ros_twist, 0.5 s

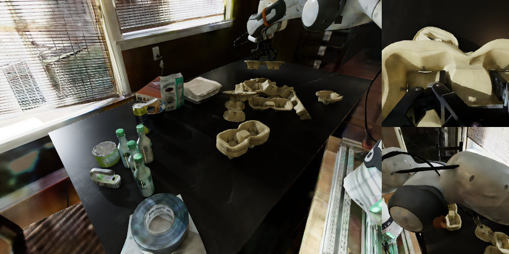R 529 -643 168, -4 -23 -97, -97 -21 9, 59. Camera 199 506 540, 50 -64 -58, -80 -59 -4

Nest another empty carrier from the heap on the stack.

twist: {linear: {x: 0.001, y: -0.001, z: -0.001}, angular: {x: 0.01, y: 0.00, z: 0.00}}
gripper: {position: 0.018}
